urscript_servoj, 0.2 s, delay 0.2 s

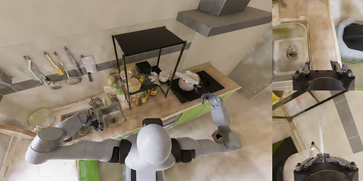R joints -27 13 -1 67 11 26 -24, 659 -567 286, 94 27 -21, 29 -29 91, 6. L joints 55 44 16 -117 -54 -10 43, 258 399 140, 9 -33 -94, -97 -26 0, 54. Camera -120 68 1167, 63 0 -78, -2 -100 -1
servoj([-0.4787, 0.2347, -0.0244, 1.1761, 0.1957, 0.4506, -0.4266]) # right
rq_move(239) # right
servoj([0.9627, 0.7640, 0.2766, -2.0503, -0.9388, -0.1666, 0.7440]) # left
rq_move(101) # left

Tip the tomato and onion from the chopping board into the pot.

servoj([-0.4762, 0.2356, -0.0311, 1.1730, 0.1944, 0.4532, -0.4256]) # right
rq_move(255) # right
rq_move(100) # left
